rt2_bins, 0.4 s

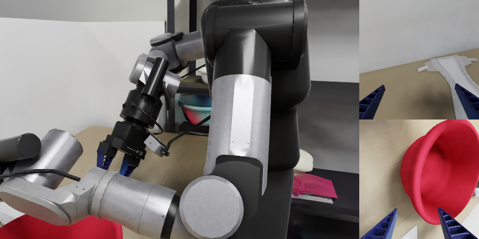R 287 188 179, 15 56 -81, 28 76 58, 60. L 539 324 230, 93 -25 -26, -26 -97 -2, 103. Camera -19 725 520, 24 -93 -29, -97 -25 0

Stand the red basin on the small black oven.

0 132 147 102 128 128 128 105 128 128 128 128 128 128 0
